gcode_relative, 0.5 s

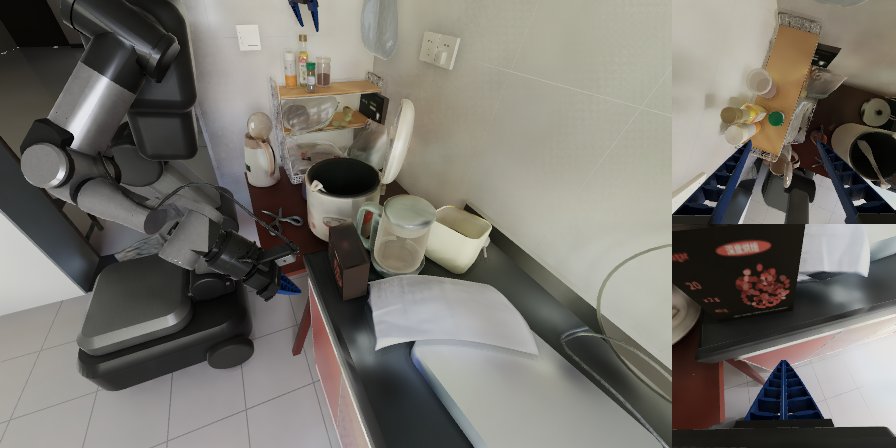R 195 -530 119, 65 -18 -74, -26 -96 0, 0. L 486 243 591, 32 18 -93, 32 -94 -8, 89. Camera 134 -930 695, 29 69 -66, 93 -36 2

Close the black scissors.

T1 G91 G1 X5.3 Y27.5 Z1.1 A-1.1 B2.0 C6.6 S25.0
T2 G91 G1 X0.0 Y0.0 Z0.0 A0.0 B0.0 C0.0 S89.7
